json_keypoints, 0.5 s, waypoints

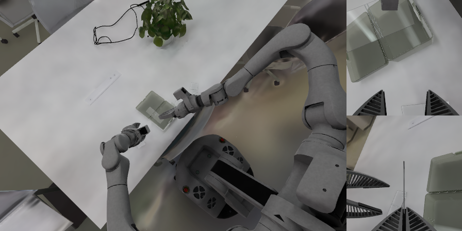R 532 23 156, 52 60 -61, 17 -77 -61, 1. L 578 146 115, 15 -36 -92, -87 39 -30, 60. Camera 308 199 1093, 18 -23 -96, -78 -63 0
{"right": {"points": [469.6, -49.0, 229.0, 530.5, 31.0, 162.8, 534.1, 14.9, 149.9]}, "left": {"points": [559.4, 189.7, 225.1, 543.2, 161.6, 102.8, 612.5, 130.5, 126.7]}}

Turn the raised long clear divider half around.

{"right": {"points": [469.3, -49.8, 228.9, 530.3, 29.9, 162.3, 533.7, 14.1, 149.7]}, "left": {"points": [549.4, 188.6, 235.5, 528.4, 123.6, 128.7, 608.8, 134.7, 137.4]}}
